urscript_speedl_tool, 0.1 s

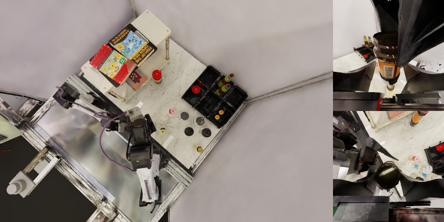R -131 715 12, -25 80 54, 92 1 40, 67. L -122 769 14, 97 -23 2, 1 -2 -100, 85. Camera 1024, -1 99 13, 100 1 0

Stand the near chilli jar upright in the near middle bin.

speedl(in_tool([0.029, 0.046, -0.059, -0.24, 0.02, 0.24]), a=5) # right
rq_move(122) # right
speedl(in_tool([-0.028, 0.002, -0.004, 0.00, 0.00, 0.00]), a=5) # left
rq_move(0) # left
